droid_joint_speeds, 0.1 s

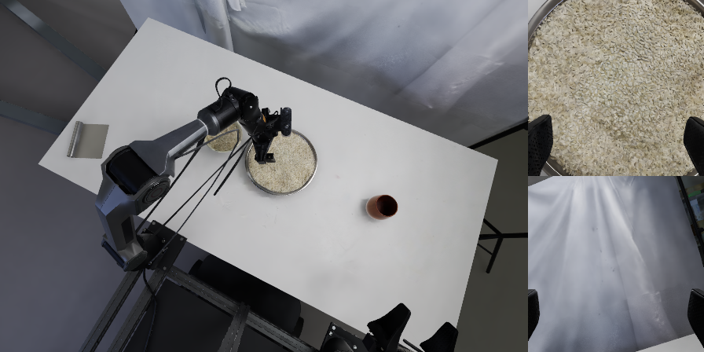R joints 0 1 -1 9 -14 9, 172 -309 321, 93 -4 35, 8 -94 -32, 100. L joints -15 125 -98 -23 63 59, 428 97 104, 8 -37 -93, -93 -37 7, 85. Camera 168 -2 786, 24 12 -96, 44 -90 0

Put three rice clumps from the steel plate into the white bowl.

[0.00, 0.00, 0.00, 0.00, 0.00, 0.00, 0.00, -0.14, 0.25, -0.29, 0.05, 0.06, 0.27, 0.09]
